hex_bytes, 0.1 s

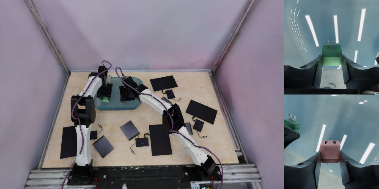R -107 917 600, -45 77 46, 89 31 35, 41. L -234 920 604, 1 97 23, 100 0 -6, 41. Camera 949, 2 82 57, 100 -2 0

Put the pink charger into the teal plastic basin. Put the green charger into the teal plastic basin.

8047FC7F8800800800D63800800800800800800D61
